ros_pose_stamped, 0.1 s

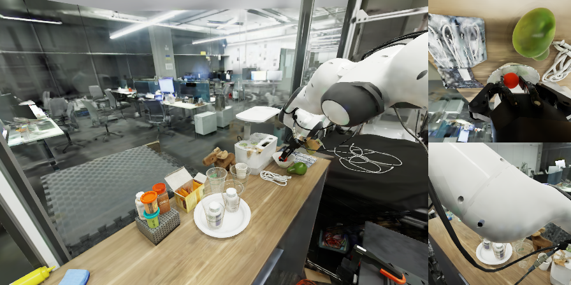R 595 -505 43, 41 0 -91, 1 100 0, 39. Camera 267 383 541, 64 -66 -40, -73 -68 -5
pose: {position: {x: 0.5946, y: -0.5053, z: 0.0426}, orientation: {x: 0.007, y: 0.978, z: -0.001, w: 0.208}}
gripper: {position: 0.0388}

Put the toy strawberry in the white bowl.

pose: {position: {x: 0.6000, y: -0.5046, z: 0.0433}, orientation: {x: 0.002, y: 0.978, z: -0.001, w: 0.211}}
gripper: {position: 0.0002}
